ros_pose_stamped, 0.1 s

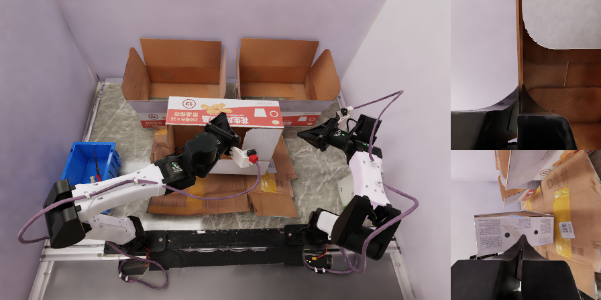R 286 -262 225, 68 66 -32, -12 -33 -94, 0. L 268 2 340, 82 -56 -12, -9 7 -99, 3. Camera -191 45 943, 50 -6 -86, -5 -100 4
right_pose: {position: {x: 0.2860, y: -0.2619, z: 0.2252}, orientation: {x: -0.770, y: 0.257, z: -0.270, w: 0.518}}
right_gripper: {position: 0.0000}
left_pose: {position: {x: 0.2678, y: 0.0021, z: 0.3402}, orientation: {x: -0.345, y: 0.664, z: -0.587, w: 0.311}}
left_gripper: {position: 0.0029}

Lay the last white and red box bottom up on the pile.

right_pose: {position: {x: 0.2859, y: -0.2618, z: 0.2254}, orientation: {x: -0.770, y: 0.256, z: -0.269, w: 0.518}}
left_pose: {position: {x: 0.2709, y: -0.0035, z: 0.3398}, orientation: {x: -0.347, y: 0.646, z: -0.606, w: 0.309}}
left_gripper: {position: 0.0000}
